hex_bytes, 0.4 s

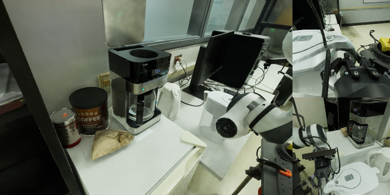R 548 452 520, 76 38 53, 56 3 -83, 28. Camera 645, 4 55 84, 100 -8 0

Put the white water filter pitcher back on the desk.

7FA8047FE7FF803810FEC
